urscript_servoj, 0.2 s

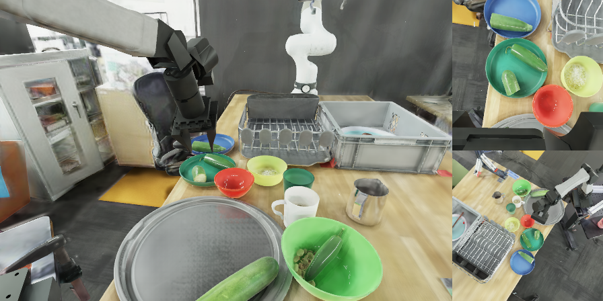R joints 26 112 92 -44 -10 -31, 393 203 157, 31 35 -88, 84 -53 9, 52. Camera 242 -279 405, 37 81 -46, 90 -43 -5
servoj([0.4586, 1.9492, 1.6093, -0.7746, -0.1790, -0.5333])
rq_move(74)

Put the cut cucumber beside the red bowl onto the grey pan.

servoj([0.5121, 2.1009, 1.7367, -0.8386, -0.2131, -0.6404])
rq_move(75)
